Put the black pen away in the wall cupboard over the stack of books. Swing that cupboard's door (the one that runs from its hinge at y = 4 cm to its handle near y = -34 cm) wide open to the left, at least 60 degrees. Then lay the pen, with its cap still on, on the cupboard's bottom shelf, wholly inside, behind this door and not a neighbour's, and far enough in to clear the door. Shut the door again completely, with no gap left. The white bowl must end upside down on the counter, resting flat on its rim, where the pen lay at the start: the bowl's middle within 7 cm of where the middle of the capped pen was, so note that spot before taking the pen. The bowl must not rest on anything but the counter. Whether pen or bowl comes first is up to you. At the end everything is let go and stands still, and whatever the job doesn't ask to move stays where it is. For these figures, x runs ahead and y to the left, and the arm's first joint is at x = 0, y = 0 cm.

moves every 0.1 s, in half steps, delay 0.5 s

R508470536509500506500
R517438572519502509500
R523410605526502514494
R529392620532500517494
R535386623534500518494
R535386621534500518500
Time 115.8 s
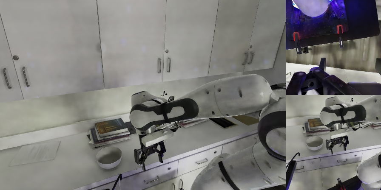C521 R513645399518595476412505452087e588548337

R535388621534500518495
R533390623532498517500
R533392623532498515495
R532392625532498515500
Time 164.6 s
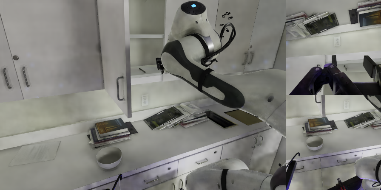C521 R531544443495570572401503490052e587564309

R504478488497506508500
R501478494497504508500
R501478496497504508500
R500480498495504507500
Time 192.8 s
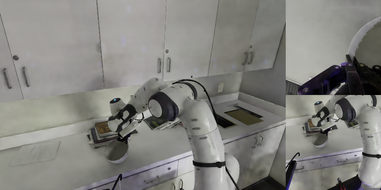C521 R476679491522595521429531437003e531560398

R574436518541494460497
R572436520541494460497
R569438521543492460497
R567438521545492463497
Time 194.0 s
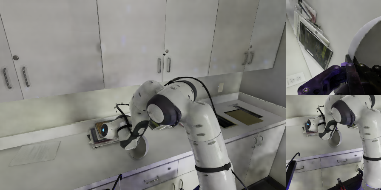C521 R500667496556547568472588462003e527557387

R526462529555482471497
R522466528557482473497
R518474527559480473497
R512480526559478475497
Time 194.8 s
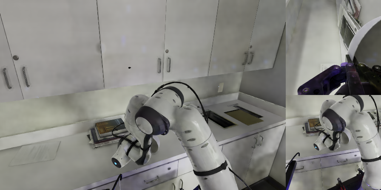C521 R512666499550498586503600501003e514567386

R472488524521490495497
R472490522514492500497
R474494520512494502497
R479494519510496504497
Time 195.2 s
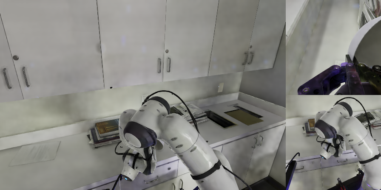C521 R518669499541473587513596523003e504579386

R481500517510496504497
R483506517508496503497
R483510516508496503497
R483512516505498505497
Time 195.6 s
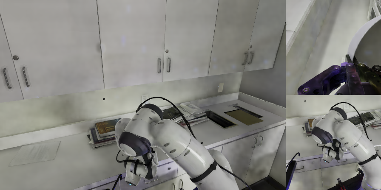C521 R517670500538467586516594529003e500586387

R486510514505498505497
R486510514503498505497
R488508514503498505497
R488508512503498507497
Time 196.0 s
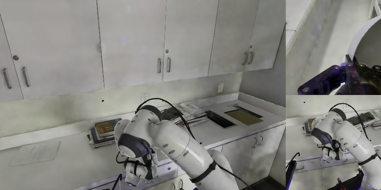C521 R516670501537465586516594531003e499587387

R488508512503498507497
R488508512503498507497
R488508512503498507497
R488508512503498507497
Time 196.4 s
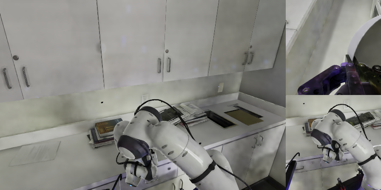C521 R516671501537464586516593532003e499588387

R486506510499498508514
R485506508494498509500
R482506501481500515513
R483496495472500520500
R483486491462500522514
R482480487453502525514
R482490485445500527527
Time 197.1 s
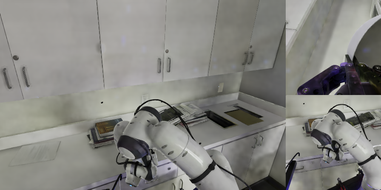C521 R515673501537467587515594529016e499587387

R486482486447500526519
R489484490449498524524
R491488492449498524515
R492494497450498522528
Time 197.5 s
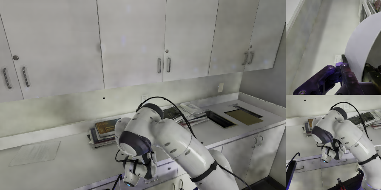C521 R513677498539486591506599512031e505579386

R494498501452498523518
R493506505456498521523
R497512508461498518514
R493520503469498513513
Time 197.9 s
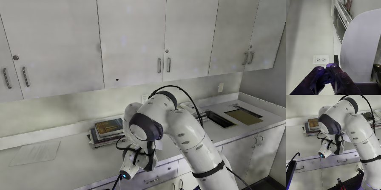C521 R512680495540513591495599488055e514567386

R492528499476500510500
R488530496485500508500
R486530498491500505500
R489524502
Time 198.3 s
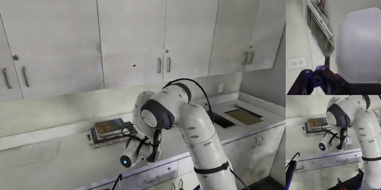C521 R511687493536542583483591461085e524560389

R491518507
R487506504
R484494499
R481486495506502501500
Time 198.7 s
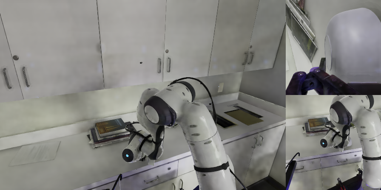C521 R510694490534552579479585452087e526560391

R479480491508502501500
R482476487508502501500
R481474479508502499500
R476468462508502499500
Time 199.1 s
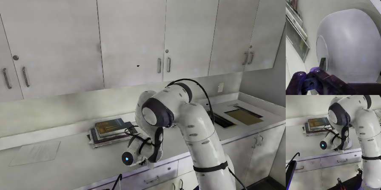C521 R509699487533554577480584450087e524561392

R472462447508502499500
R471428441508502499500
R475392443508502499500
R479356452508502499500
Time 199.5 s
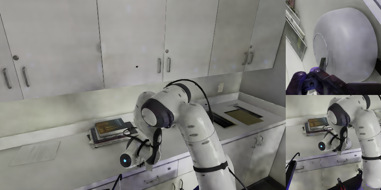C521 R506699483533554577480584450087e523561390

R485332457506502499500
R496360475
R508398489
R516434503505500497500
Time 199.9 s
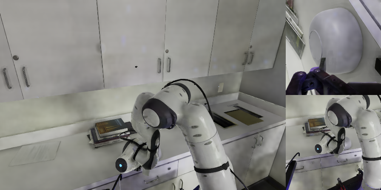C521 R501695472533554577479584450087e527557385

R516456511507502495500
R512464514507502495500
R509464518507502495500
R504468515505500497500
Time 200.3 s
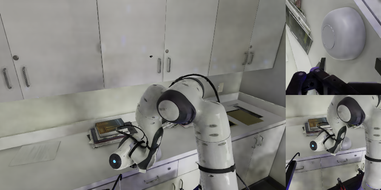C521 R497681467532554577478584450087e535551380

R500474512
R499484508
R499494504
hold
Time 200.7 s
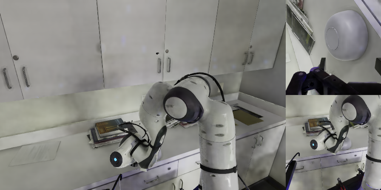C521 R500679467533553578479585451087e539549379

R500504500
R500506500
R500504500
R500504500
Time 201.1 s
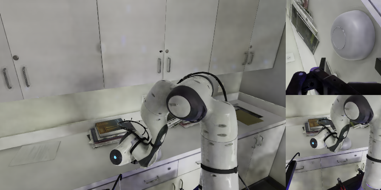C521 R500675468534552579479585452087e541548378

R500504500
R500504500
R500504500
R500504502
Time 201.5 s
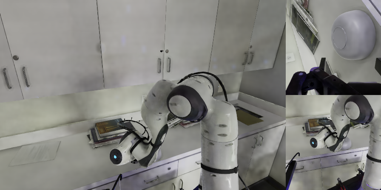C521 R499675468534552578479585452087e541548378

hold
hold
hold
hold
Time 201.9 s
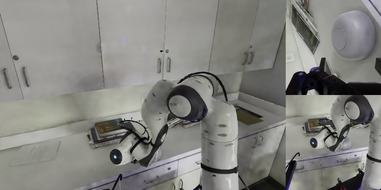C521 R500675468534552578479585452087e541548378

hold
R496500501
R496500501
R496500501
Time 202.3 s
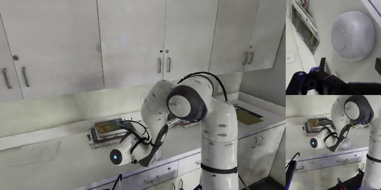C521 R500676468534552578480585452087e541548378

R496500501
R496500501
hold
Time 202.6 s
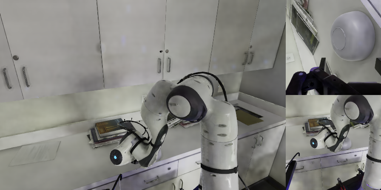C521 R500676468534552578480585452087e541548378

done
